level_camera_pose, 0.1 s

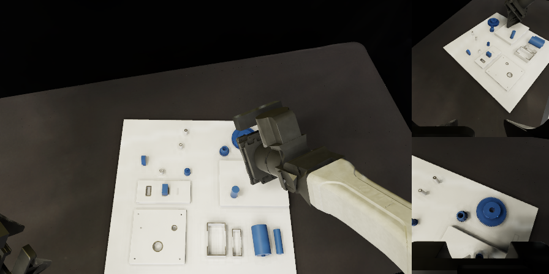R 126 704 286, -25 82 52, 91 1 42, 28. L -264 575 95, 51 69 52, 72 0 -70, 74. Camera 744, 2 89 46, 100 -3 0
R532676322475582552591501542028 L434644274551569552572500430074

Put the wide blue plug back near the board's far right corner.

R532664318475581554591501542027 L434644274551568552571500430074
